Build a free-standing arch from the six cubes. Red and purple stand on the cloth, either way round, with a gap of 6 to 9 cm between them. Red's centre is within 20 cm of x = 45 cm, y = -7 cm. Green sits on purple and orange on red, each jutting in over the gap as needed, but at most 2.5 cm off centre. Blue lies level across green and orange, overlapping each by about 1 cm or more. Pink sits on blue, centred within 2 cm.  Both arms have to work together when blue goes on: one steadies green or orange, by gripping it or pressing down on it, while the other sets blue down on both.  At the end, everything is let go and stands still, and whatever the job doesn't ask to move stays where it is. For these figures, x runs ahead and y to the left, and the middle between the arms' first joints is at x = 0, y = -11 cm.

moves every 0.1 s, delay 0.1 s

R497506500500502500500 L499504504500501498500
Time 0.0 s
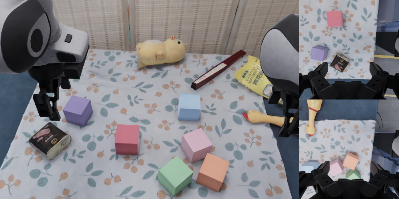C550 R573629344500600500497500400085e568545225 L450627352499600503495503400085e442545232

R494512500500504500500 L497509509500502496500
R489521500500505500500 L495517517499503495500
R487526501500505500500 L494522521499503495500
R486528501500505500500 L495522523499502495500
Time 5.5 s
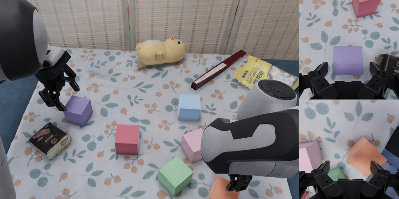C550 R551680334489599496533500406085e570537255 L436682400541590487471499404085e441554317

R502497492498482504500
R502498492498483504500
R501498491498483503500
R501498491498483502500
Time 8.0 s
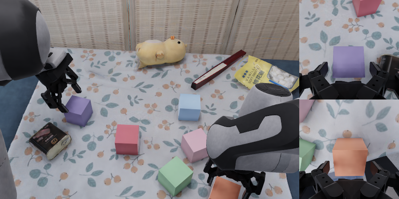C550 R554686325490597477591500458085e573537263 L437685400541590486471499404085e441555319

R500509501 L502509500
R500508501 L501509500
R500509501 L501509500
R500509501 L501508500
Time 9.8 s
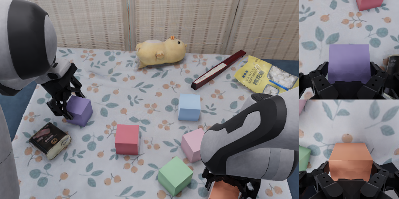C550 R554694325490597477591500458078e569538273 L439694400541590487471499404077e442559323

R500499500500500500460 L500499500500500500460
R500493500500500500460 L501494499500500500460
R500488500500500500460 L501488499500500500460
R498476501500504500460 L507480492500500500460
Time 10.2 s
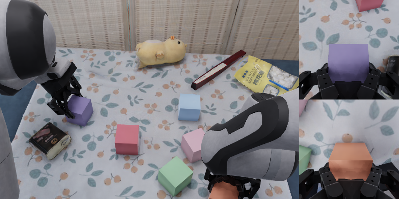C550 R554692325490597478591500458065e570538270 L439692400541590487471500404065e442557322

R497469501500509500490 L512477486
R492466504500509499490 L514481482500497501490
R488468506500508499490 L512485483500493501490
R488477507499506499490 L509491486500494500490
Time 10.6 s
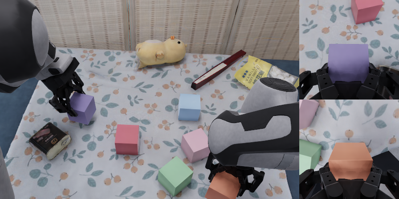C550 R551680327487597479586500448065e574537256 L444684395542590488474500403065e443551314

R485482509499506500490 L509486482500494500490
R480484511500508500490 L508480479500493500490
R482488509500506500490 L506482482500495500490
R481491509499507500490 L503482481500494500490
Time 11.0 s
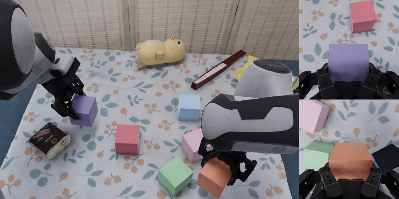C550 R545672331485597481580500440065e575537253 L448677387543590492483500401065e443545303

R479493513499509500490 L502482481500493501490
R481495511500505500490 L503484483500495501490
R478498511500506500490 L502490481500495501490
R477499513500510500490 L500498479499493500490
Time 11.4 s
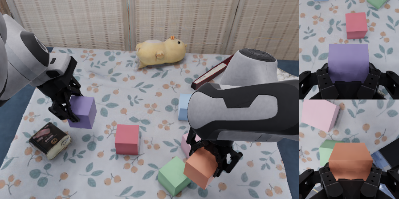C550 R537669335483597482574500432065e573537256 L449670380543590496491499400065e442540291

R468497520500510500490 L502510478500495500490
R467498519500509500490 L502518484
R470499519500510500490 L501526495
R471499518500510500490 L501523500
